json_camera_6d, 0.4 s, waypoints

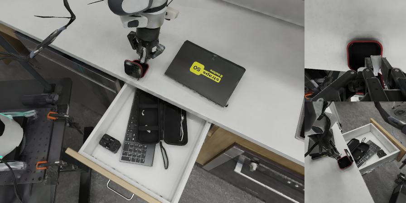R -31 -160 728, -14 49 86, 88 46 -12, 16. Camera 658, -1 -44 -90
{"arm": {"position": [-0.031, -0.160, 0.728], "rotation": [0.453, -0.741, 0.496, 0.881, 0.458, -0.120], "gripper": 0.016}}

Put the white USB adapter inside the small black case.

{"arm": {"position": [-0.044, -0.156, 0.734], "rotation": [0.471, -0.722, 0.506, 0.874, 0.458, -0.160], "gripper": 0.000}}
